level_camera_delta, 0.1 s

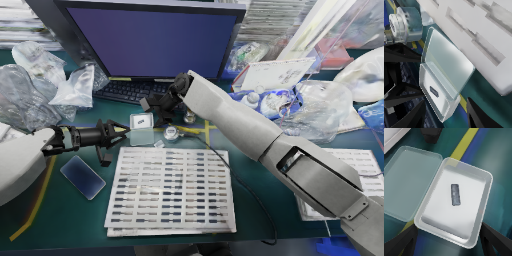R -126 579 278, -65 71 -29, -48 -9 87, 68. L -213 555 206, 70 62 36, -55 79 -29, 43. Base. Camera 597, 6 92 39, 100 -6 0

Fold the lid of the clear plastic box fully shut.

R500500500500500500494 L500512502499501501499 B500500500
